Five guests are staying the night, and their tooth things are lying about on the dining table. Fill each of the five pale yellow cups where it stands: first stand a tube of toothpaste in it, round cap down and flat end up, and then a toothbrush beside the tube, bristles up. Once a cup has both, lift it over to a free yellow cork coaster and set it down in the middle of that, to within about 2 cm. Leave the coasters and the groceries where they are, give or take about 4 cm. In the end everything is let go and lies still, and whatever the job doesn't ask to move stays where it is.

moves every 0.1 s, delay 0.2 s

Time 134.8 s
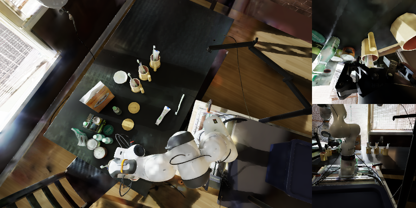C576 R432806217450582473547500412088e532671236

R502499498
R501499498
hold
hold
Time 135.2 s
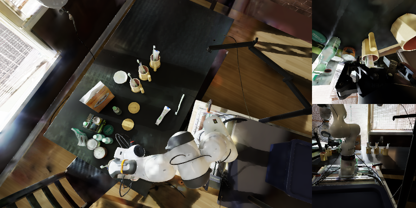C576 R432806217450582474547500412088e532671236

hold
hold
hold
hold
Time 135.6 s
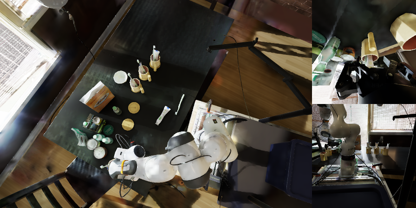C576 R432806217450582474546500411088e532671236

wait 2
R501512500500501500500
R502525501499503500500
R498532498
R492536494
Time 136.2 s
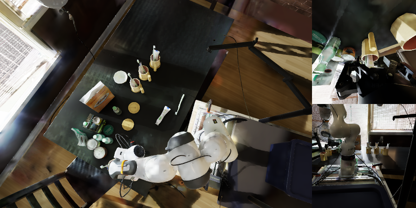C576 R433807217450583475545500411088e531672235

R482528491
R475519489
R472511488
R472507488
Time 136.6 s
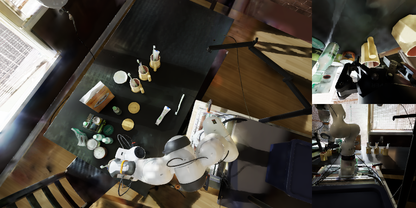C576 R431814216450583475544499410088e529676232

R476507489
R479507491
R484508494
R487508497
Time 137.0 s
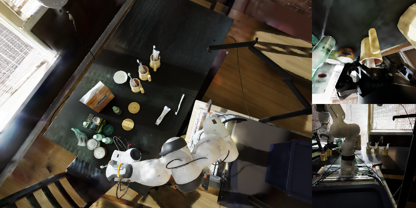C576 R425814212449582474545500411088e526680231

R491508499
R494508500
R497508501500501499460
R498508501500501499460
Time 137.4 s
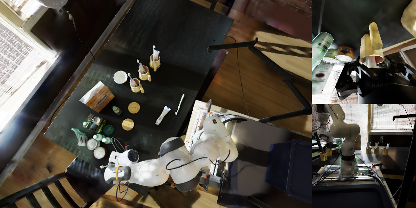C576 R422814211449582475545500411088e525681231

R498508500500501499460
R498507500499500500460
R499507500499500500460
R500507501500499500460
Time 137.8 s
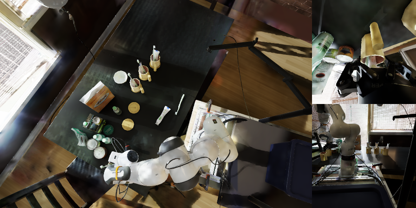C576 R421814211449582475544500410081e524682231

R502500501
R503492501
R508478506
R514465512
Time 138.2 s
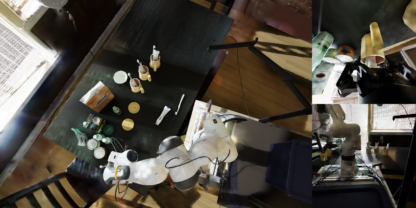C576 R421814211449582475544500410081e524682232

R531458530
R548452545
R565454560
R576457568497498501490
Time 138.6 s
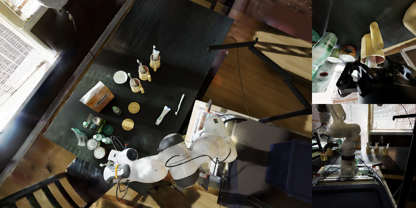C576 R424811218450583477543501410081e526677236

R581465572496496502490
R582471572495495503490
R579480571495494503490
R575486570495494504490
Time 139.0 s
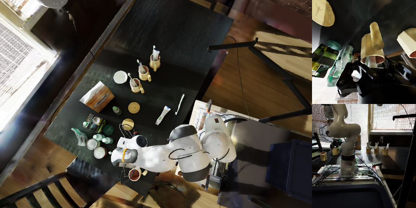C576 R442807241452585479544502410081e535666245

R564491572495494504490
R553494575495493504490
R533490580495493505490
R516486583496493505490
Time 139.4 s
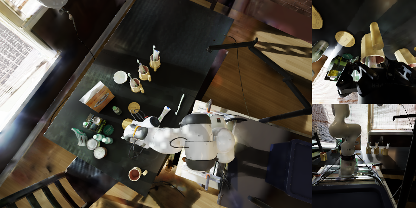C576 R460810267454585476548501412081e541660256

R497481583496494505490
R483479582497494504490
R471483578496496503490
R464489575496498502490
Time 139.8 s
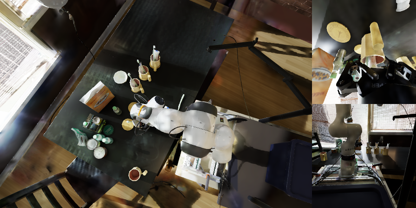C576 R463808296453584472553501415081e540661266

R466500560496499501490
R471509547497499501490
R479514526497499501490
R486514512497499500490
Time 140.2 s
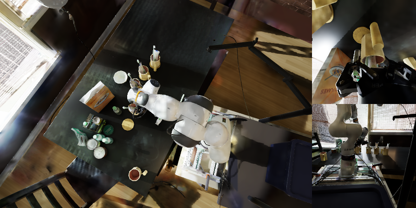C576 R455807318453583471554502416081e535666274

R490506503496499501490
R492498499496500502490
R493491497496500503490
R496491496496501502490
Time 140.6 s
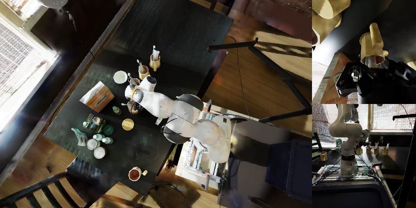C576 R452813322454584471555501417081e529672276

R497491495497501502490
R497491495497501502490
R497491495497501502490
R497491495497501502490
R497491495497501502490
R498491497497501502490
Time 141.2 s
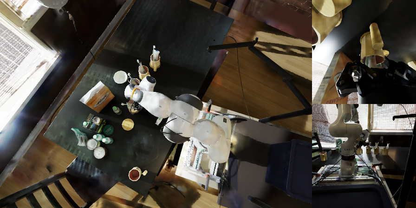C576 R451813322454584470555501417081e528673277

R498492499
R499493500
R499494499
R500495498
